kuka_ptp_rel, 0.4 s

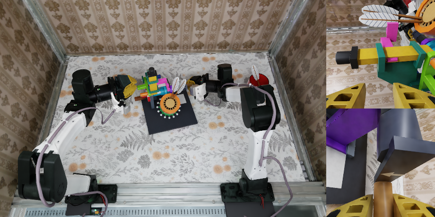R joints 6 123 70 18 -54 -93, 477 -104 80, 36 86 -35, 54 12 83, 18. L joints -10 75 49 11 57 104, 339 123 278, 41 -90 -15, -6 14 -99, 26. Camera -161 0 965, 50 2 -87, 0 -100 -2

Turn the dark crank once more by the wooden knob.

R: PTP_REL {A1 -0.24, A2 -1.02, A3 -3.56, A4 3.40, A5 0.29, A6 -0.30}
R: GRIP(14.5)
L: GRIP(26.1)
